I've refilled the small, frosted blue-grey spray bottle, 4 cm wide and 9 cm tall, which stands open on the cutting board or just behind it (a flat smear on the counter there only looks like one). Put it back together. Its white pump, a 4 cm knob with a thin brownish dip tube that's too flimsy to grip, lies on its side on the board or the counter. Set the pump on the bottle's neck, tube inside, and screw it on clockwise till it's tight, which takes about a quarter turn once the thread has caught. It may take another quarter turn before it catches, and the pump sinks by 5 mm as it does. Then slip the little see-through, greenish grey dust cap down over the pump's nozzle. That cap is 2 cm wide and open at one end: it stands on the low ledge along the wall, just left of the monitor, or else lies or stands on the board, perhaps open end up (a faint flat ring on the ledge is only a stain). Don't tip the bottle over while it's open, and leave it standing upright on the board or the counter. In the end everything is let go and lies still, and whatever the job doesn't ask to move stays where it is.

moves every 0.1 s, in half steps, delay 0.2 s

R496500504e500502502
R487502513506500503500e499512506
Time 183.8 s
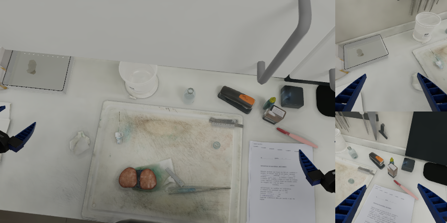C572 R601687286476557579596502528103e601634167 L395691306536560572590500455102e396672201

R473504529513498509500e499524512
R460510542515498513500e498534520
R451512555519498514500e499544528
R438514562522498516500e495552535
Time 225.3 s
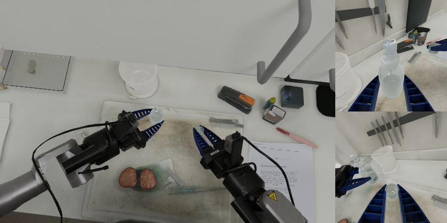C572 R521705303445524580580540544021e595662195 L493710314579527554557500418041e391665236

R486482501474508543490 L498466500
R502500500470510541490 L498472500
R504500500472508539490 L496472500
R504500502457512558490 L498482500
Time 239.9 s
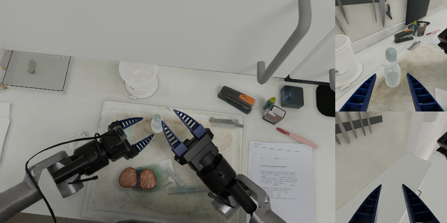C572 R501676303436461566428500430041e584672214 L484722307579528555557500418062e389666230

L494492499
L496492498
L496492496
L496494496
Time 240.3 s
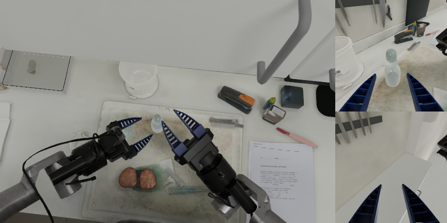C572 R501676303436461566428500430041e584672214 L483720307579528555557500418062e388664229

L494494497
L496496498
hold
hold
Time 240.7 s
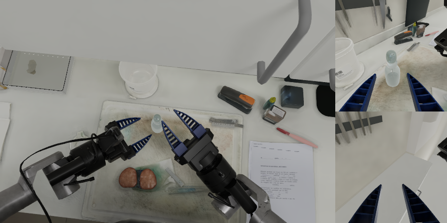C572 R501676303436461566428500430041e584672214 L482718306579527555557500418062e387664229

hold
hold
hold
hold
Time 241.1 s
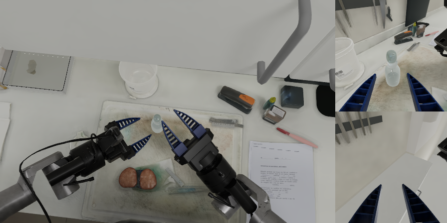C572 R501676303436461566428500430041e584672214 L482718306579528555557500418062e387663229

hold
hold
hold
hold
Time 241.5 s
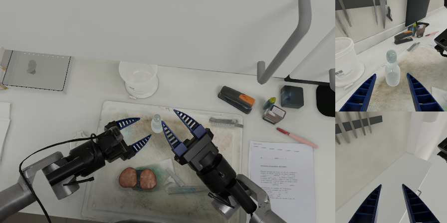C572 R501676303436461566428500430041e584672214 L482718306579528555557500418062e386663229

hold
hold
hold
hold
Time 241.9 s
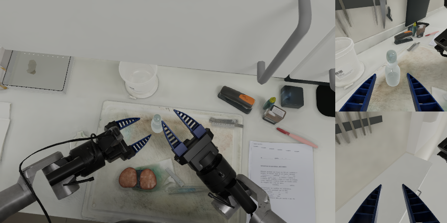C572 R501676303436461566428500430041e584672214 L482718306579528555557500418062e386663229

done
